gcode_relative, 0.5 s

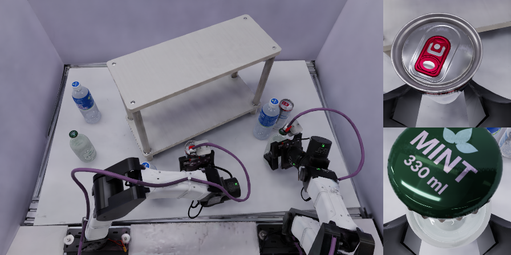R 263 -286 79, 75 39 -53, 40 -91 -9, 61. L 227 1 105, 92 24 -31, 24 -97 -4, 53. Camera -169 14 942, 53 -1 -85, -2 -100 0

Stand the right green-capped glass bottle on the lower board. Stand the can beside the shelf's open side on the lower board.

T1 G91 G1 X15.4 Y35.8 Z2.1 A-0.3 B1.9 C1.6 S19.5
T2 G91 G1 X16.1 Y4.0 Z8.2 A-0.3 B0.2 C3.9 S12.1
